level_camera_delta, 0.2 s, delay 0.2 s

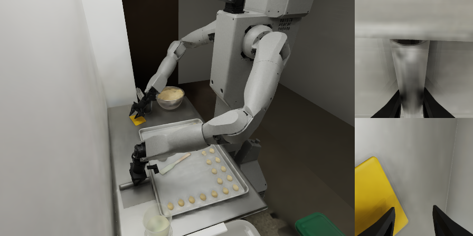R -322 834 1205, -65 74 -17, -72 -67 -19, 43. L -213 865 655, -25 96 -9, 34 0 -94, 24. Camera 883, 0 58 82, 100 0 0

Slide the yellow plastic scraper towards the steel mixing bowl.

R504520497500499498502 L497497500500500500476
